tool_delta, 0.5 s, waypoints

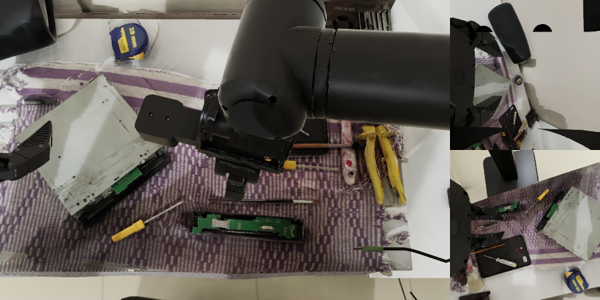R 23 732 187, 0 100 -1, 26 1 97, 29. L -280 646 263, 35 58 74, 91 -2 -41, 108. Camera 797, 0 95 30, 100 0 0

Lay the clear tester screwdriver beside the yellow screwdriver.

R501636500499500537499
